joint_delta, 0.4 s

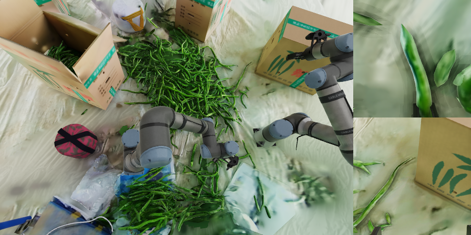R joints -72 -52 -113 -78 81 16, 368 -517 401, 47 -1 -88, 0 -100 1, 87. L joints -178 -112 -113 -45 90 51, -113 -87 6, 0 0 -100, -65 76 -1, 14. Camera -261 245 1196, 35 -6 -93, -7 -100 4

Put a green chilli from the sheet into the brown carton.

L486533554414500486499
